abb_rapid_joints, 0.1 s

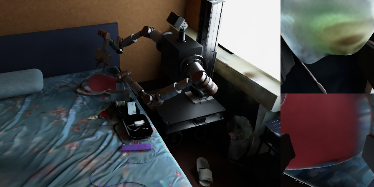R joints -62 43 98 -118 56 126 -7, 467 -455 205, 27 2 -96, 59 -79 15, 72. L joints -136 -113 151 -57 -35 90 31, 407 -72 48, -5 -14 -99, -96 29 1, 66. Camera 821 1538 1290, -28 -78 -56, -94 34 0
T_ROB_R: MoveAbsJ [-61.9,43.1,98.3,-117.9,56.4,125.9,-7.2], vmax, fine, tool0;
T_ROB_R: g_MoveTo 72.0;
T_ROB_L: MoveAbsJ [-136.1,-113.2,150.8,-56.8,-34.9,89.8,30.9], vmax, fine, tool0;
T_ROB_L: g_MoveTo 65.7;

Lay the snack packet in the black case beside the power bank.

T_ROB_L: MoveAbsJ [-135.8,-113.1,151.3,-57.1,-34.4,89.5,30.6], vmax, fine, tool0;
T_ROB_L: g_MoveTo 61.6;
